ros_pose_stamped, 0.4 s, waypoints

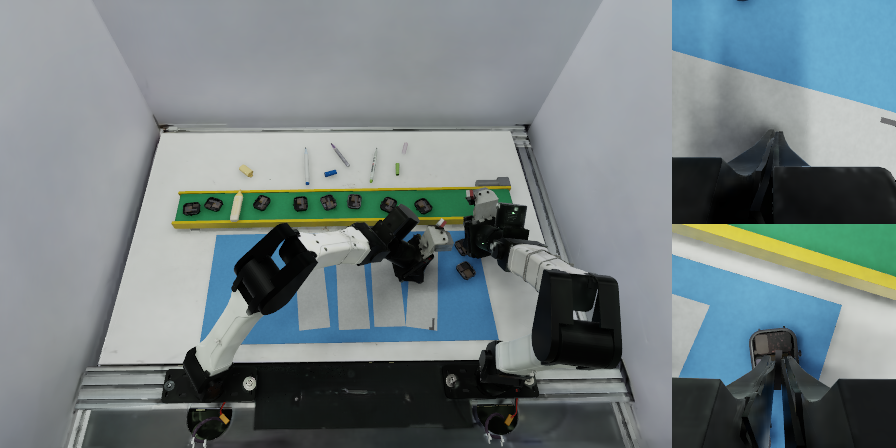R 333 -312 40, 66 18 -73, 26 -97 -1, 3. L 245 -184 22, -11 -76 -64, -96 -8 26, 0. Camera -162 26 962, 52 0 -86, -1 -100 -1
right_pose: {position: {x: 0.3325, y: -0.3119, z: 0.0404}, orientation: {x: -0.921, y: -0.119, z: -0.367, w: 0.052}}
right_gripper: {position: 0.0031}
left_pose: {position: {x: 0.2445, y: -0.1837, z: 0.0221}, orientation: {x: 0.701, y: -0.574, z: 0.218, w: 0.363}}
left_gripper: {position: 0.0000}

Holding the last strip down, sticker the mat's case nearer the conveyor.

right_pose: {position: {x: 0.3351, y: -0.3123, z: 0.0454}, orientation: {x: -0.920, y: -0.119, z: -0.371, w: 0.049}}
right_gripper: {position: 0.0000}
left_pose: {position: {x: 0.2409, y: -0.1813, z: 0.0161}, orientation: {x: 0.704, y: -0.577, z: 0.202, w: 0.362}}
